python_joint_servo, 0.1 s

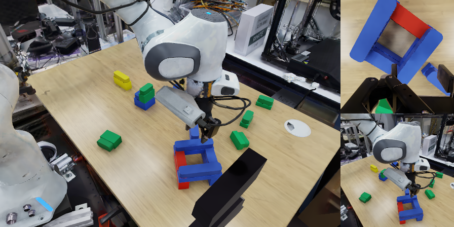R joints -17 -2 -1 -143 3 143 -28, 448 -146 129, 1 1 -100, -12 99 1, 61. Camera 138 -487 624, 40 62 -68, 84 -54 0
arm.servo_j([-0.294, -0.027, -0.025, -2.493, 0.047, 2.492, -0.484])
arm.gripper.move(0.061)

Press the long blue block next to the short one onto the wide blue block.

arm.servo_j([-0.257, 0.054, 0.011, -2.425, 0.024, 2.493, -0.640])
